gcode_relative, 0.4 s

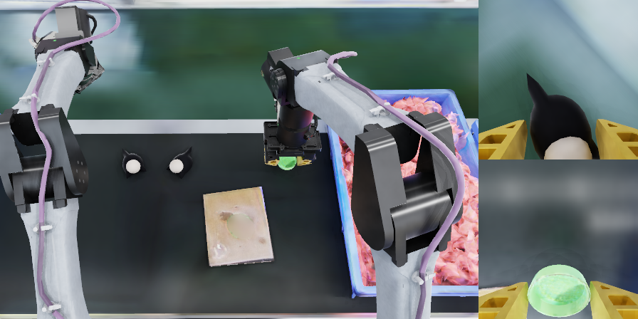R 392 -95 49, -1 0 -100, 1 -100 0, 39. L 612 394 44, 44 48 -76, 77 -63 5, 46. Camera -2 -2 702, 52 0 -86, 0 -100 0

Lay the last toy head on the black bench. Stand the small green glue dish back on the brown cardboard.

T1 G91 G1 X0.3 Y0.1 Z-0.3 A0.0 B0.0 C0.0 S35.5
T2 G91 G1 X0.9 Y-0.4 Z1.6 A-0.2 B0.0 C0.3 S43.7
